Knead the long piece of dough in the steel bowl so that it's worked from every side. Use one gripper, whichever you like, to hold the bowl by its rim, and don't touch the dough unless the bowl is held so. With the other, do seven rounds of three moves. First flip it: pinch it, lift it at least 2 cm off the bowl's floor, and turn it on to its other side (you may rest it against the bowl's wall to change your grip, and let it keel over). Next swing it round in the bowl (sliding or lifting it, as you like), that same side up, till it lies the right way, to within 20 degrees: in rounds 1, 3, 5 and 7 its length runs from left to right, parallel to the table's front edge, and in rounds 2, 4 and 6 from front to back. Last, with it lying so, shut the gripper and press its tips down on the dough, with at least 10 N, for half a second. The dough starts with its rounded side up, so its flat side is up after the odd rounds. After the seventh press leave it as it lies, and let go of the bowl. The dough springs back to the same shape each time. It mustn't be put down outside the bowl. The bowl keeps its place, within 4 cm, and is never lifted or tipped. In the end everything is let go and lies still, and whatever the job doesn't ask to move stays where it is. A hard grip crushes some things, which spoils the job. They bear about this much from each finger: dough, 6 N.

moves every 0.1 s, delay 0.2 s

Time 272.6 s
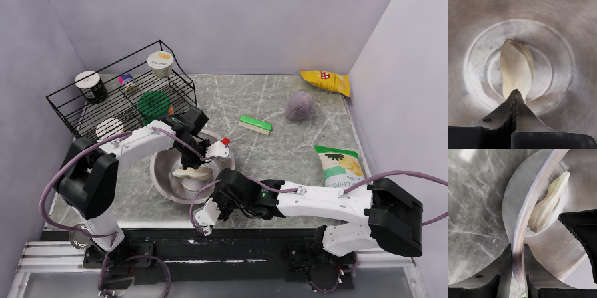C560 R494697322440576524447440560015 L480703347538592500503499400000

L500508500499500506500
L501508501500500504500
L502508502
L502513503500500501500
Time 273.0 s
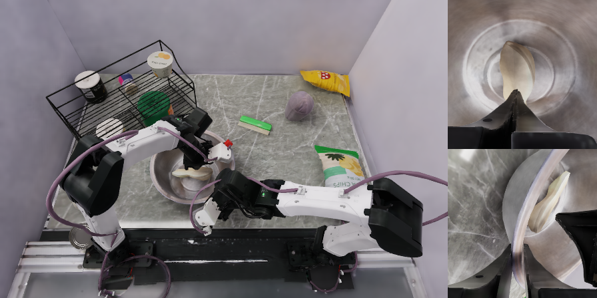C560 R494697322440576524447440560015 L480704347535594500502500400000

L503517504501500501500
L499526502
L494533497501500500500
L486540490
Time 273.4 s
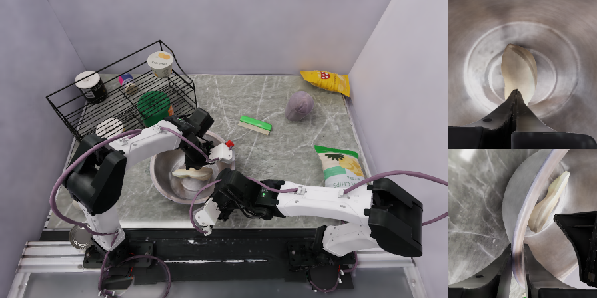C560 R494697322440576524447440560015 L481706348536593501502501400000

L483542488500500501500
L480542485498500503500
L476547480494499505500
L476547480492500507500
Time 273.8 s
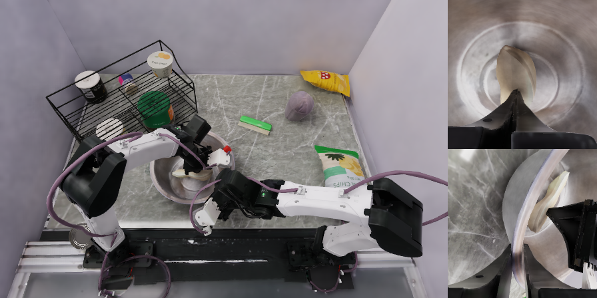C560 R494697322440576524447440560015 L480710346539592506502506400000

L477546481491500508500
L478544482491500509500
L478544482490500510500
L478544482490500510500
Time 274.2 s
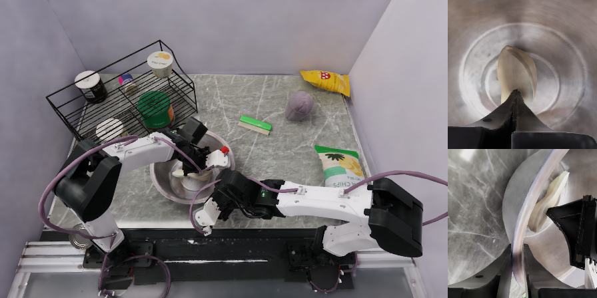C560 R494697322440576524447440560015 L480710346542590508502507400000

L478544482490500510500
L477545481490500510500
L477545481490500511500
L476543479489500511500
L476540478487499512500
L480529480486500513500
L485519482485500514500
L489505484485500513500
L492491486487500511500
L489476485490501508540
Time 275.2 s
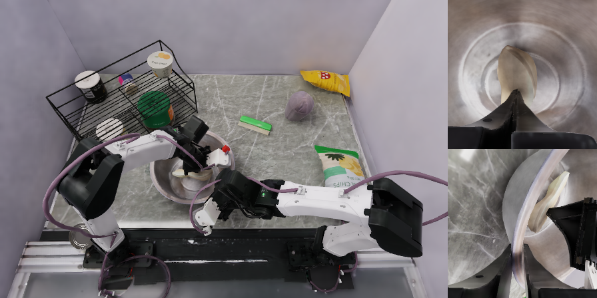C560 R494697322440576524447440560015 L480710347539592503502503400000

L488462485492501504540
L485451484495501500540
L482441482496501497536
L483434485499501494532
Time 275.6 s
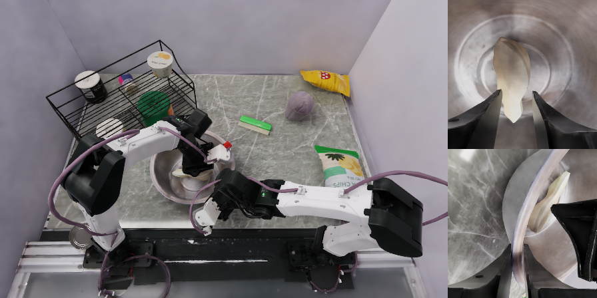C560 R494697322440576524447440560015 L478703344533594496502495400042

L484434490500501492519
L488448494501501493500
L491462495501501494500
L494479495499501496500
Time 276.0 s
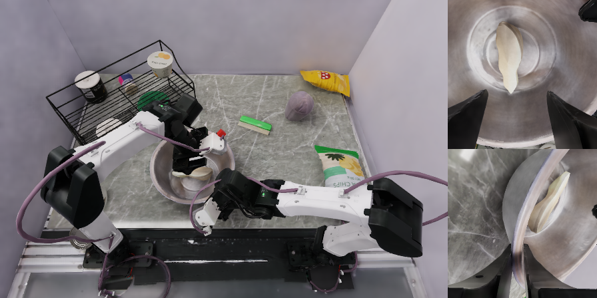C560 R494697322440576524447440560015 L474683344540592500503499400073

L496488495499501497500
L498492496
L499493497
L499493498
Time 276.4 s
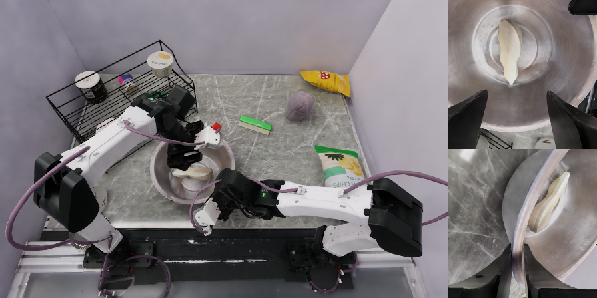C560 R494697322440576524447440560015 L473679343541591500503498400073

L499493498
L499493499
L500495499
L501497500
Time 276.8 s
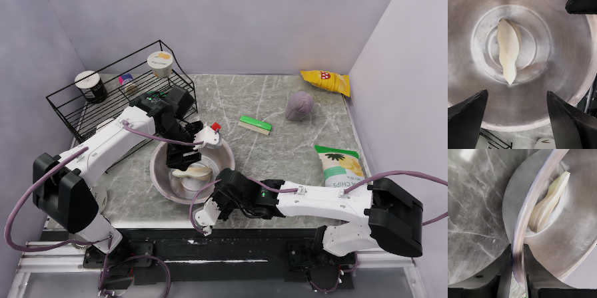C560 R494697322440576524447440560015 L472678342542591499503498400073

hold
hold
hold
hold
